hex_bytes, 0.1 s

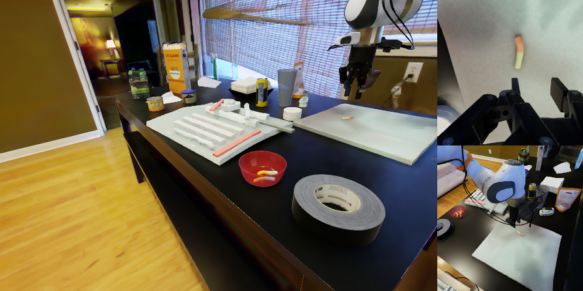R 484 217 780, 2 100 3, 39 2 -92, 40. Camera 337, -3 46 89, 100 6 0

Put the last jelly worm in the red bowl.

8347F48238008008008B1
